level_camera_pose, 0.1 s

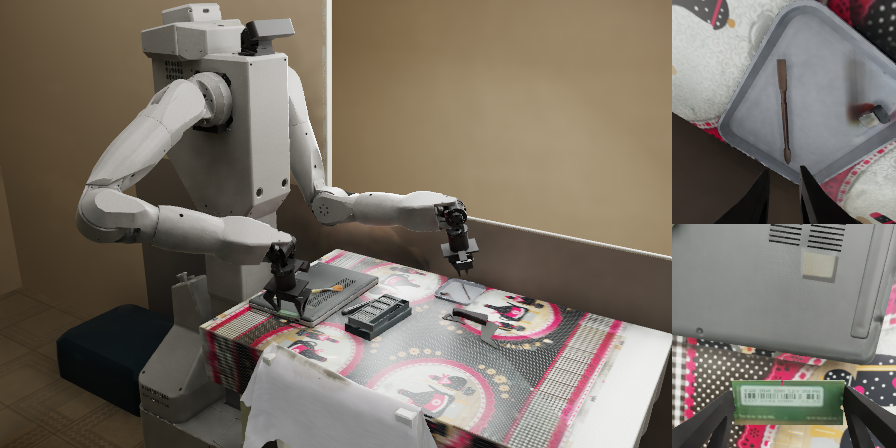R -125 834 1597, 8 97 24, 91 3 -42, 69. L 383 814 1807, 21 96 18, -98 20 3, 18. Camera 888, 0 34 94, 100 0 0
R469708649508597524591503458069 L596703702521596518402520503018

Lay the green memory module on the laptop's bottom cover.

R473706656509596525591502460065 L587704700523596515403522509019
